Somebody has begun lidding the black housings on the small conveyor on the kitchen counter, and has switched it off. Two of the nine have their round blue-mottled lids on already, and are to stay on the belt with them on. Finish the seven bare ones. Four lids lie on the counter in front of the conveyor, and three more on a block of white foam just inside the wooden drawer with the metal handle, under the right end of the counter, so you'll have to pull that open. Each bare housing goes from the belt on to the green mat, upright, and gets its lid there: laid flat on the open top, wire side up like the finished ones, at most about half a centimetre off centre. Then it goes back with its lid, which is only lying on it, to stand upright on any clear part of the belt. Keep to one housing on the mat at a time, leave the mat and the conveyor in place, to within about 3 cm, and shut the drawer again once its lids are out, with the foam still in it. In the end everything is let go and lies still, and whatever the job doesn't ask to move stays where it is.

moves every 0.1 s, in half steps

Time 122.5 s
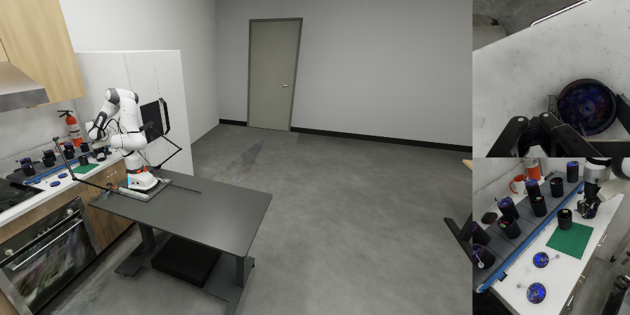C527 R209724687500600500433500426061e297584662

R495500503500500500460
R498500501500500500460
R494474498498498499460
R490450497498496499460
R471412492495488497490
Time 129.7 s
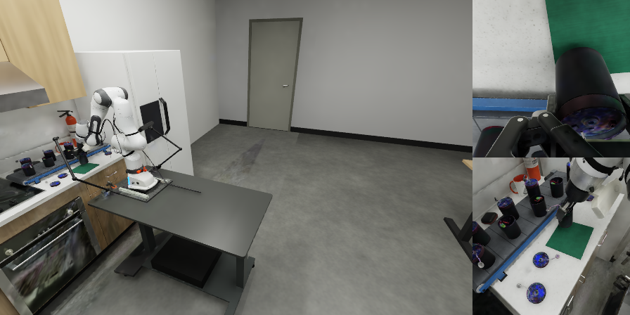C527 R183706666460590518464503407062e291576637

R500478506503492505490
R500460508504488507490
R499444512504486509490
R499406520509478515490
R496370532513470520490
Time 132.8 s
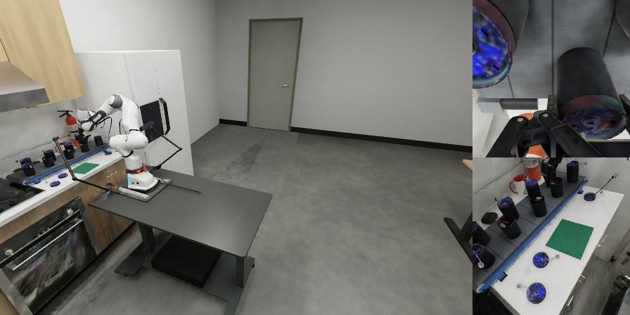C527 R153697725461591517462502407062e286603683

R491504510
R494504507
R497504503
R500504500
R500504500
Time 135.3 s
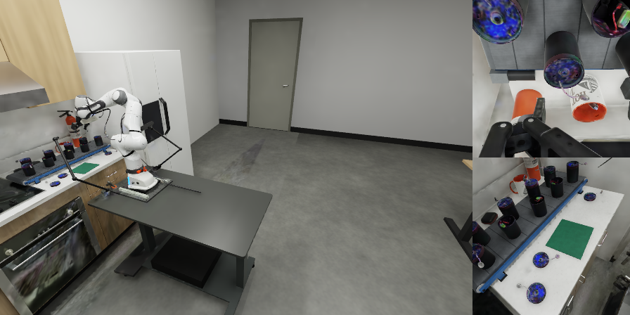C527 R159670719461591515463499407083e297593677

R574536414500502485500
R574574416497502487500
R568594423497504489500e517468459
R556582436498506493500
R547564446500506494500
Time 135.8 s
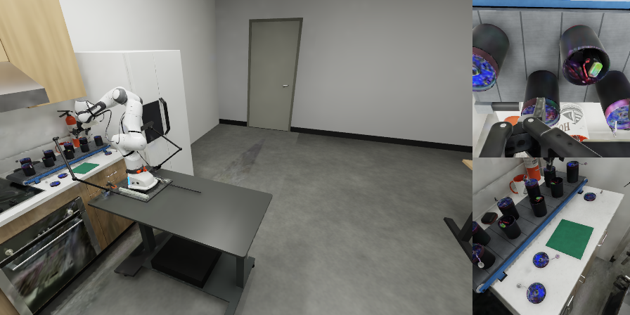C527 R168680706467594511465499406083e301589672

R536538464503506497500
R528522479505506497500
R521514489505506497500
R520512493505506497500
R518512494504506499500
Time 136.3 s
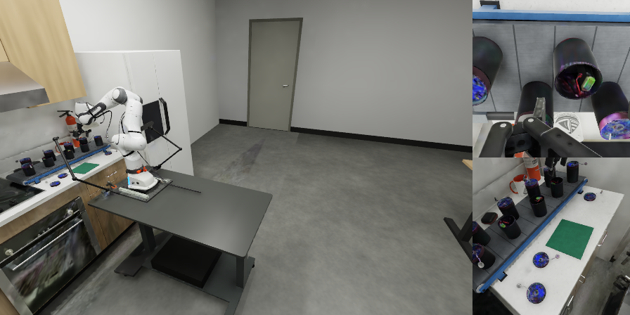C527 R170683703467594511465499406083e302588671

R519512492504506499500
R516512494502506499500
R511508497
R506502500
hold
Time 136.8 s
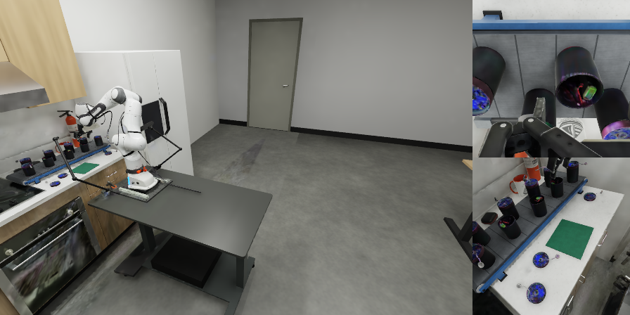C527 R172684703469594514462501407083e302586668

hold
hold
R497500497
R497500497
R497500495
R497500495
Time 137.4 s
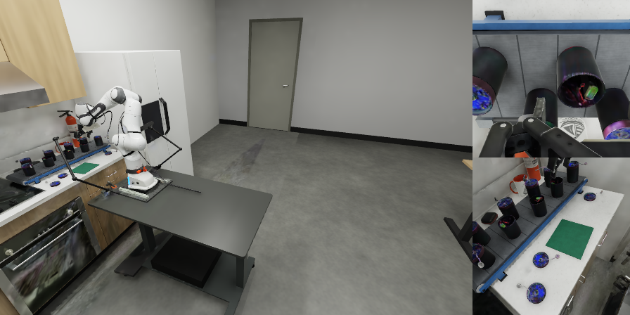C527 R172684703469594514462501408083e302586667

R497500497
R497500497
hold
hold
R487526503
R480552507
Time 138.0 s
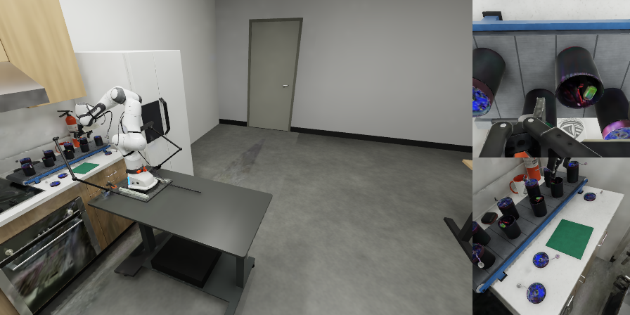C527 R172684703468594514462500408083e302586668

R472574511
R465582514
R467568514
R469552515
R475528516
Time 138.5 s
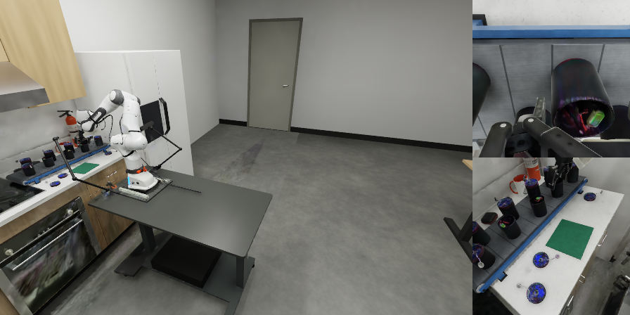C527 R169697702469594511463498407083e295591673

R481512518
R485504517506502502500
R488502515506502500500
R490502516506502500460
R491502510506500500460
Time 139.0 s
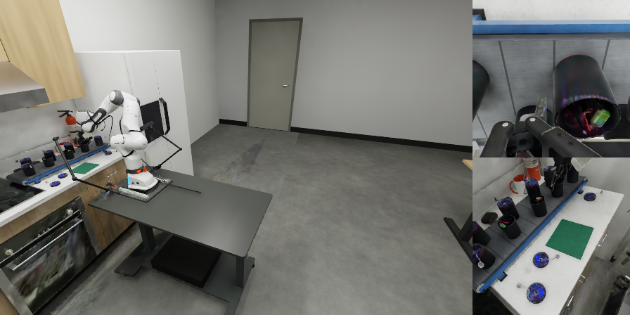C527 R167699704468594512462499407076e294592675

R494502507504500499460
R499502504502500501460
R501500502500500500460
R501500502500500500460
R503484495500500500460
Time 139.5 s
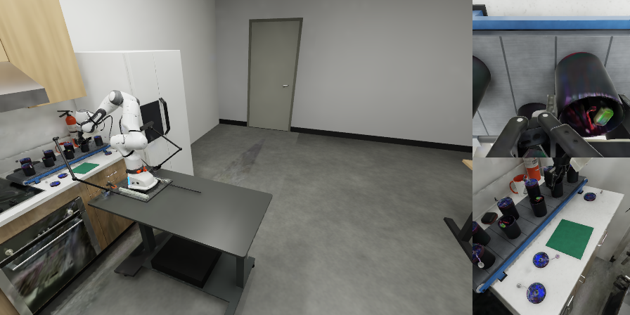C527 R167699704468594514462501407063e293592675

R507468487
R522466450496500499490
R540468411494500498490
R567480373496500493490
R591492352499502487490
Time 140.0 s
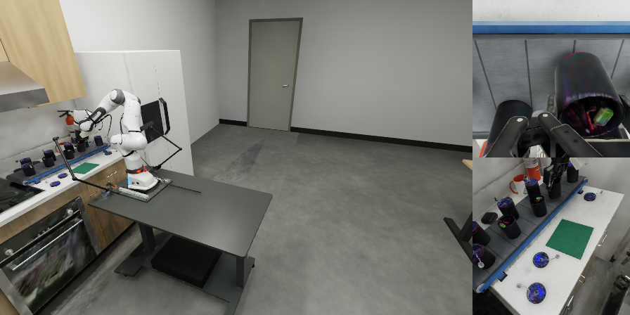C527 R167693692466594509464496407063e297589671

R602498357503502482490e547430394
R607504371503502480490e549440401
R603540393504502485490
R595572407503502488490
R573600435505504497490
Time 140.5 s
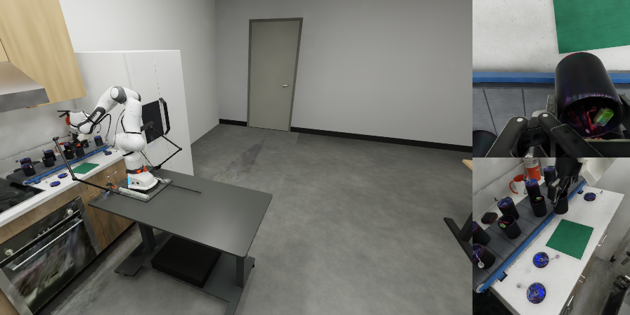C527 R179694669470595509465497406063e303581659

R552610458509506506490
R538598483510506503490
R527580499511506499490
R517550507511504497490
R512532509509504498490
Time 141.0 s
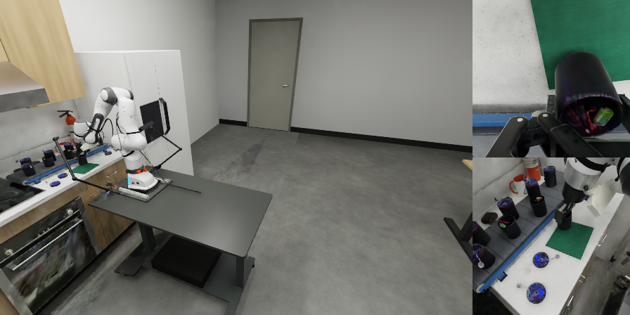C527 R183709664467594510464498407063e294579651

R514522510507504498490
R514518510505504497490
R512512509
R511506507
R509504506
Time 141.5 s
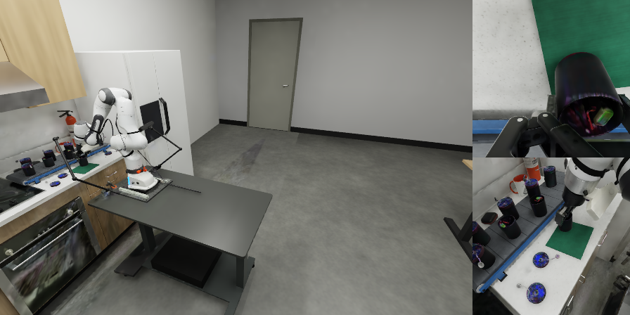C527 R183711664468594512463499407063e291579650

R509502504
R511502505
R511502505
R511502505
R511502505
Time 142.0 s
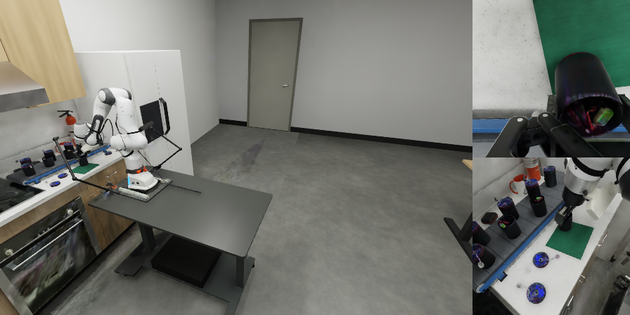C527 R183711665468594512462500407063e291579649

R510504503
R510504503
R506504500
hold
hold
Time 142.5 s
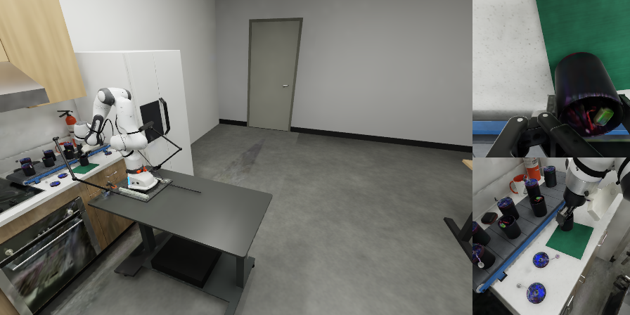C527 R185712665469594514462501408063e291579648

hold
hold
R501500498500498500520
R501500498500498500520
R501500498500498500520
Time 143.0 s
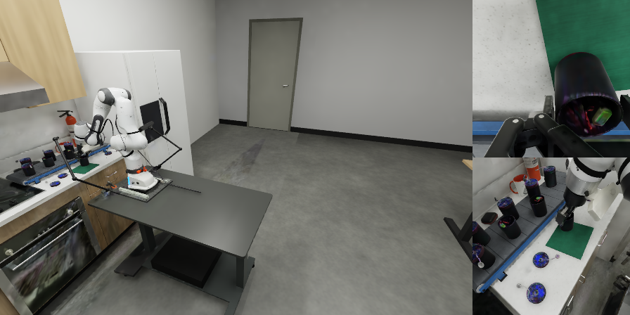C527 R185712665469594514462501408073e291579648

R500500500500498500515
R502494499500498500506
R504486499
R506482500
R508478500
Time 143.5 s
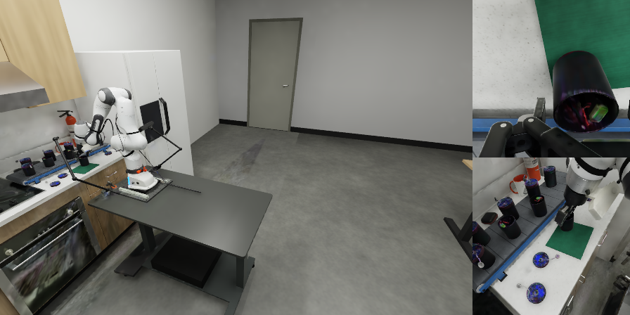C527 R185710664468594513462500407083e293578647

R508476502499498498500
R510474503497498497500
R509462504490492491500
R508448502481486487500
R491450485474480483500
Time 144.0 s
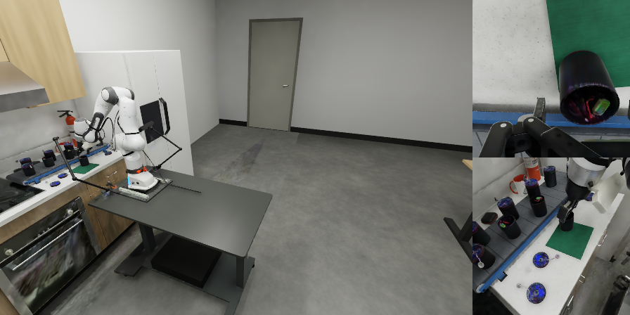C527 R187706666472595512466502406083e297578649

R472452472468476481500
R447460428473470476500
R428468390482466473500
R427478361491462471500
R436486353499460471500
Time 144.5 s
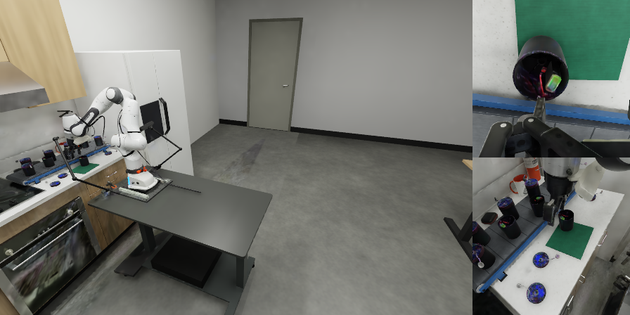C527 R178701651484599500483497401083e294583660

R463504352502454476500
R487520352500452477500
R488542373499458479500
R479558391499466479500
R470560426500476484500
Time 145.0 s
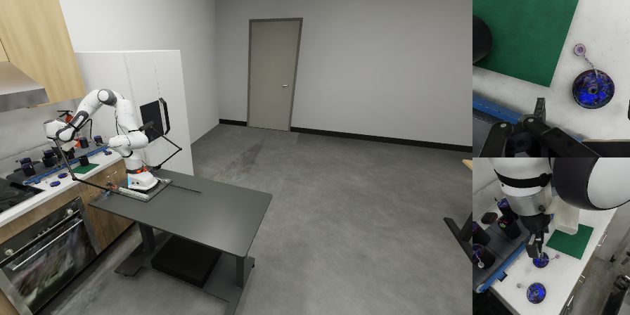C527 R174706625495600502509502400083e279586657

R468560448497484487500
R476542473496494491500
R482526489496498493500
R488512497496500493500
R492504500498502493500
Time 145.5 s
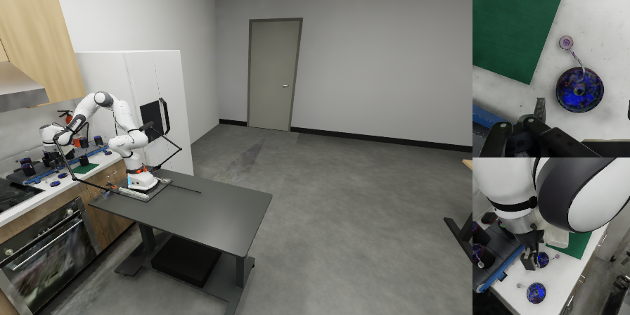C527 R171712620497600500514501401083e271591659

R492502498500502494500
R494502498
R495502497
R497502497
hold
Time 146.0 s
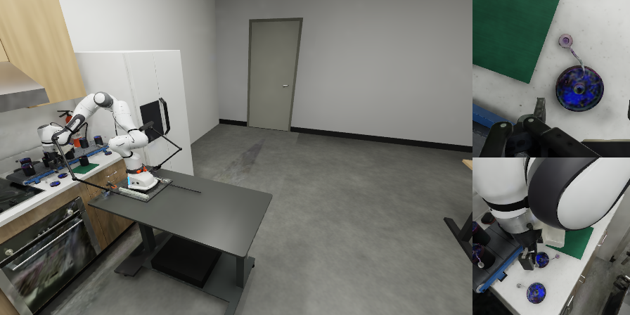C527 R171712620500600500514500401083e270592660

hold
hold
hold
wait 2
R500524500
R500548500
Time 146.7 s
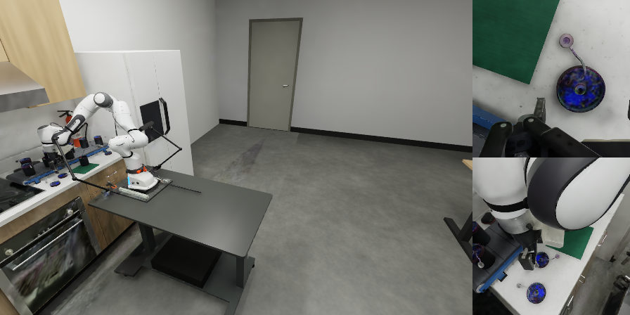C527 R171714621500600501513501401083e269593660

R501562498
R498564493
R494550490495500503500
R492534490495500505500
R490516491495500505500
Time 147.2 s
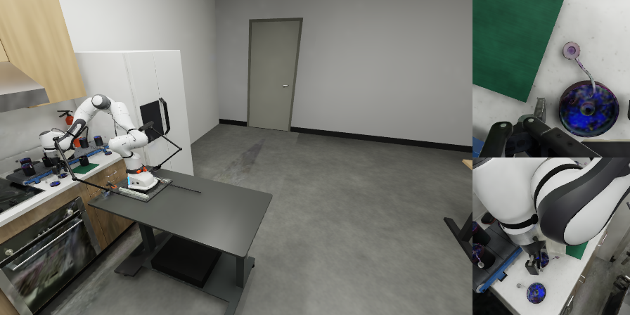C527 R172724621502600502514502401083e264597662

R487506493495500505500
R489500495497500505500
R489500495497500505500
R491500494497500505460
R491500494497500505460
